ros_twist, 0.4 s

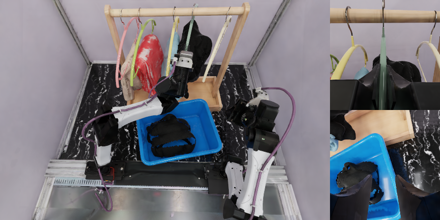R 198 -287 285, 84 14 -52, -8 -92 -39, 40. L 378 -80 479, 83 -17 53, -19 -98 -2, 11. Camera -194 -18 972, 50 3 -87, 3 -100 -1

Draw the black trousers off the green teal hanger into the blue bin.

right_twist: {linear: {x: 0.000, y: 0.000, z: 0.000}, angular: {x: 0.00, y: 0.00, z: 0.00}}
right_gripper: {position: 0.040}
left_twist: {linear: {x: -0.033, y: 0.005, z: 0.011}, angular: {x: 0.03, y: 0.03, z: 0.03}}
left_gripper: {position: 0.000}
